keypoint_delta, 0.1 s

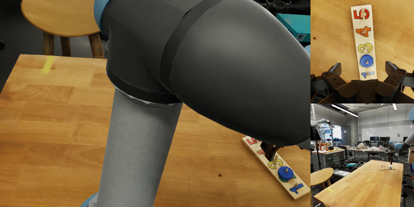R 317 768 585, 1 100 1, 92 -1 39, 85. Camera 865, 0 72 70, 100 0 0

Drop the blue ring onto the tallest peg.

R514525491502499490494501506
